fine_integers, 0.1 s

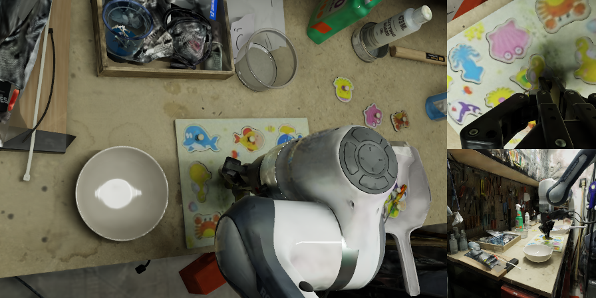R 481 -194 62, -1 -16 -99, 42 89 -15, 11. Camera 444 203 715, 13 -48 -87, -6 -88 48
48085,-19358,6196,6756,30297,-2532,1100

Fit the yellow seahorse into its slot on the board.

48775,-14547,4870,4131,31049,-2678,0
